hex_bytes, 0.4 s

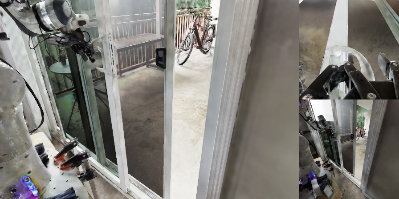R -304 261 947, 21 91 35, -85 0 53, 48. Camera 508, -1 46 89, 100 3 0

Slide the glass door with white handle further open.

800800809807804800736
